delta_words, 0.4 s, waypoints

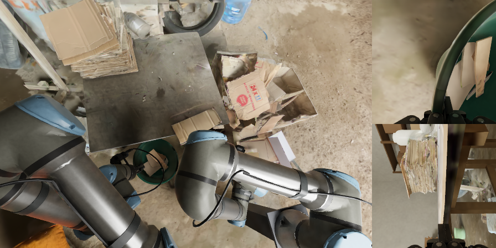R 121 699 155, -81 0 58, 0 100 1, 0. L -163 969 60, 22 97 13, 83 -26 49, 3. Camera 1139, 9 94 32, 100 -9 0

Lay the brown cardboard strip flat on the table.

R left 4 away 15 tipaway 0 open 1 L down 18 tipaway 0 close 3
